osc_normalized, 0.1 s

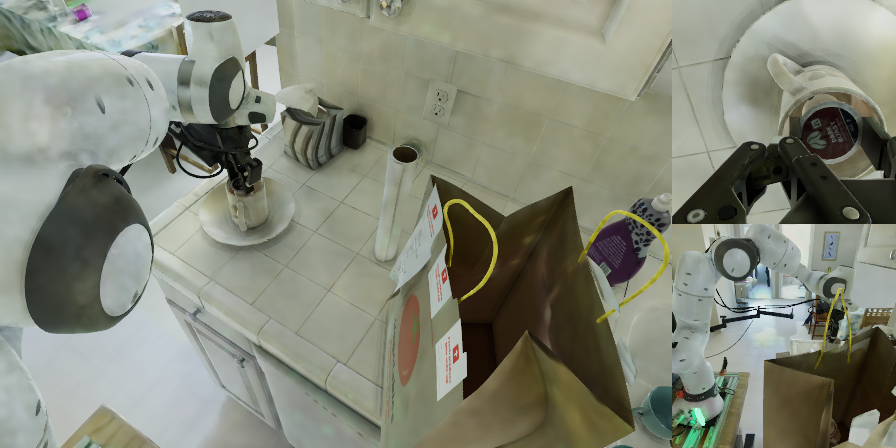R 590 242 119, -2 0 -100, 22 98 -1, 47. Camera 138 -263 756, 55 33 -76, 52 -85 1

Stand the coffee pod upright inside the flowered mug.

[-0.001, 0.001, 0.002, 0.000, 0.000, 0.000, 0.82]
